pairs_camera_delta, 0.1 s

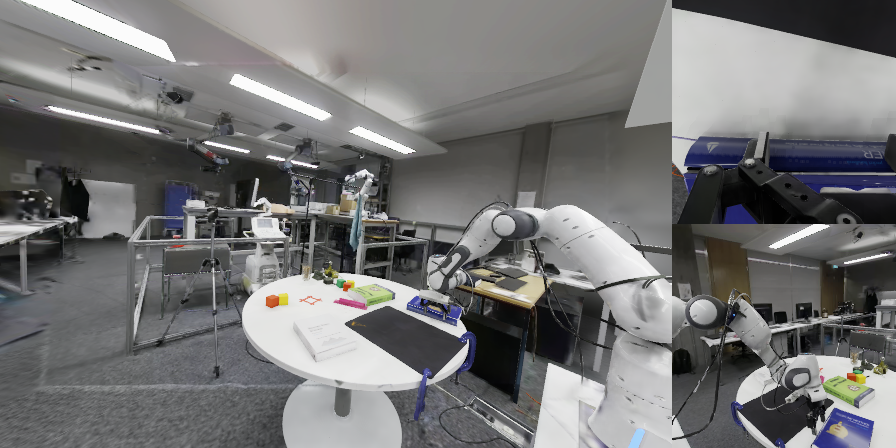R 526 493 1158, 5 98 20, -80 -8 60, 88. Camera 547, 8 -99 -7

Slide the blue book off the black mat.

position x=+24 y=+6 z=+41 rotation rx=+0.1 ry=+0.4 rz=+1.5 grip=-1
